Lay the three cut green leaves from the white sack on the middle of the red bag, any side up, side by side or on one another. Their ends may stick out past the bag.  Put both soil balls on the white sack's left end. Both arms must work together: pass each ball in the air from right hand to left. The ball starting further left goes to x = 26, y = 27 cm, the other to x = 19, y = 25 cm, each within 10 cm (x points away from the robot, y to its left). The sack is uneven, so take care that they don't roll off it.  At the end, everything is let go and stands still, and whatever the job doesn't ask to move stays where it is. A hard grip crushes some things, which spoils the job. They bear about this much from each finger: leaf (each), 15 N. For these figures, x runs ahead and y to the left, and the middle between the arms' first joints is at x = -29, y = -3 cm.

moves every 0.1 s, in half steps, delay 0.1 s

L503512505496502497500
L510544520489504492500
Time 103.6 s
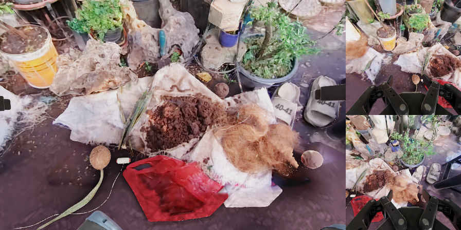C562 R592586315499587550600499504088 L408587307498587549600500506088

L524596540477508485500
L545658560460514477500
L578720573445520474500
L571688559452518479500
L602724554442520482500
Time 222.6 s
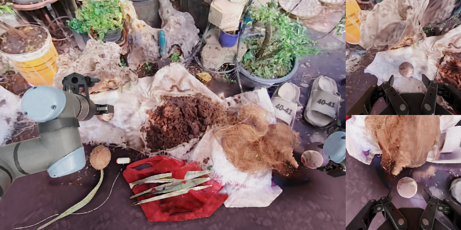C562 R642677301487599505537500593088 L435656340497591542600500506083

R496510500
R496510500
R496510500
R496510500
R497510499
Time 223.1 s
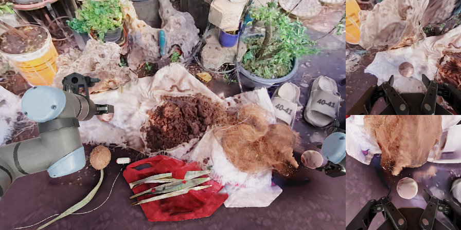C562 R642678302487599505537500593088 L435656340497591542600500506083

R497510499
R497510499
R496510500
R496510502
R496510502
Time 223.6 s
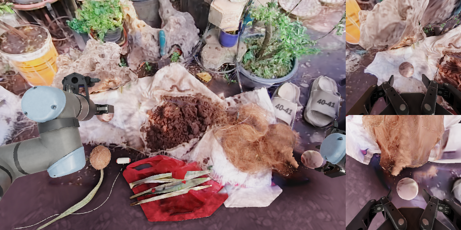C562 R642679302487599505537500593088 L435656340497591542600500506083

R496510502
R497510499
R497510499
R497510499
R497510499
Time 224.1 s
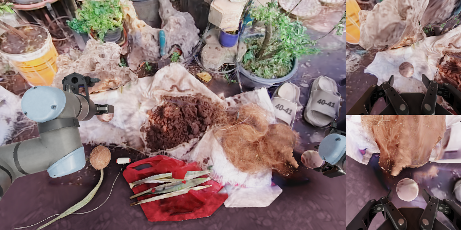C562 R642680302487599505537500593088 L435656340497591542600500506083

R496510500
R496510500
R496510500
R496510500
R496510500
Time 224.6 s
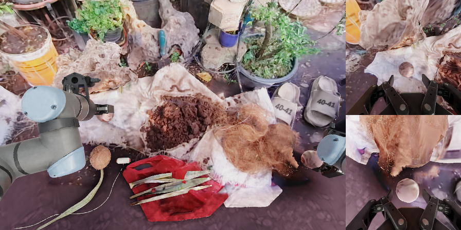C562 R641682302487599505537500593088 L435656340497591542600500506083

R497508499
R497506499
R497504499
R497504499
hold
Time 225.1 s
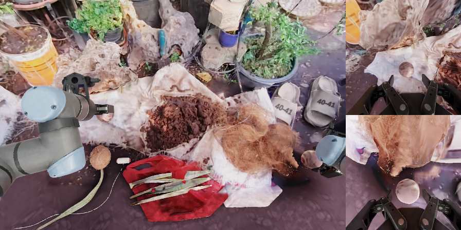C562 R641682302487599505537500593088 L435656340497591542600500506083

hold
hold
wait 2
R500498500500502500460
R500498500500502500460
R500498500500500500460
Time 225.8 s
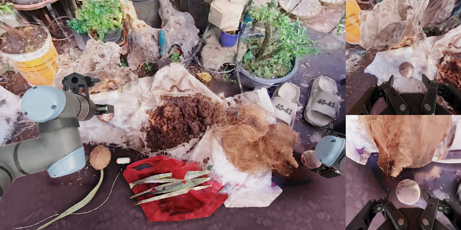C562 R641683302487599505537500593088 L435656340497591542600500506083

hold
R500498500500500500460
R499500498498500501460
R499500498500500500460
R499500498500500500460
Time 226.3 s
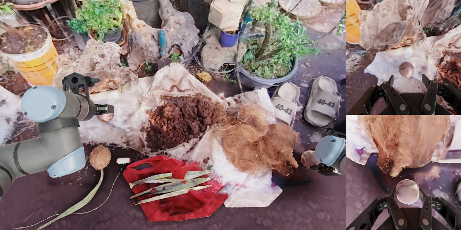C562 R641683302487599505537500593069 L435656340497591542600500506083

R500488500 L506496499498506496505
R500476500 L513490500496510493505
R500468500 L519486502495512489505
R501458502 L523482502492514488505
R501454502 L526480503491514487500
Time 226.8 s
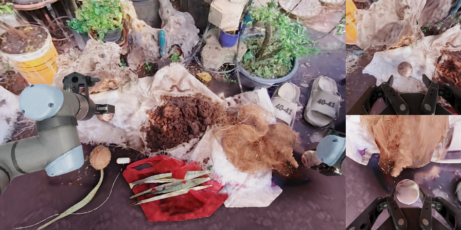C562 R641681301487599505537500593069 L436655340501591541600498503087

R499450503 L528478502491516487500
R499448503 L528478502490516485500
R497448504 L529478504490516485500
R499456503 L523482502492514488500
R493458504501500502490 L521482503492514488500
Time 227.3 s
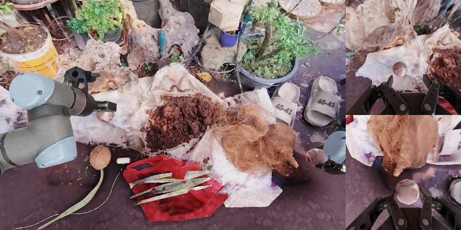C562 R641674301487599505537500593069 L440653340511593536599491495088

R488460503 L521482503493514490500
R482458504 L523482502492514488500
R480456505502500504490 L525482501492514488500
R478454506 L526482503491514487500
R478454506 L526482503491514487500
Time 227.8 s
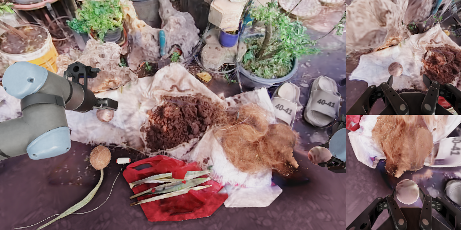C562 R639668302486599505538501593069 L444650340519593531598484488088

R474456506502502504490 L526482503491514487500
R470460506 L526480503491516487500
R466462508504502503490 L525480501491516487500
R464464509 L525480501491516487500
R463466507504500503490 L525480501491516487500
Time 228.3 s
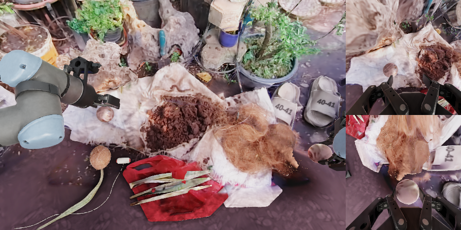C562 R634662302485599506538501592069 L448647340527593524596477482088

R463466507503500505490 L525480501491514487500
R463466507 L526482503491514487500
R461466508503502505490 L526482503491514487500
R461466508 L526482503491516487500
R461466508 L526480503492516488500
